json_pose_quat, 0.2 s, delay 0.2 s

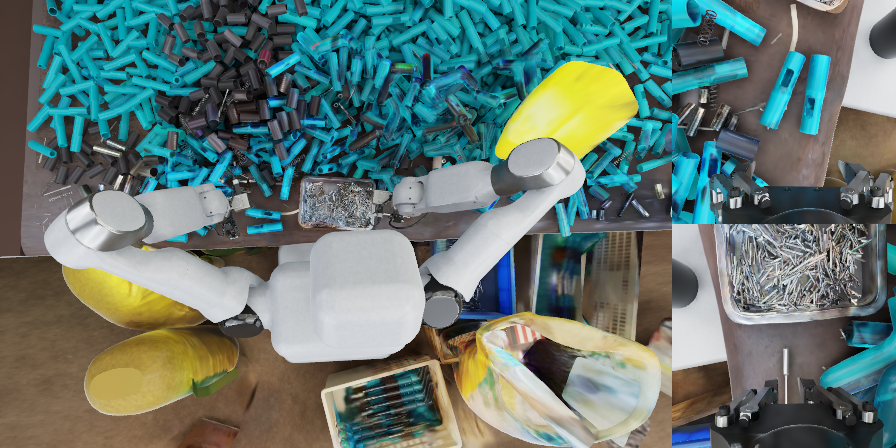R 254 -200 53, 0 0 -100, 99 -17 0, 20. L 241 310 128, 0 0 -100, -97 -23 0, 87. Camera 59 11 1407, 12 -1 -99, -5 -100 1
{"right": {"position": [0.254, -0.200, 0.053], "rotation": [0.001, 0.764, 0.645, 0.002], "gripper": 0.020}, "left": {"position": [0.241, 0.310, 0.128], "rotation": [0.001, -0.784, 0.620, 0.001], "gripper": 0.087}}

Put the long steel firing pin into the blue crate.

{"right": {"position": [0.254, -0.195, 0.016], "rotation": [0.000, 0.764, 0.646, 0.000]}, "left": {"rotation": [0.001, -0.784, 0.621, 0.001], "gripper": 0.088}}
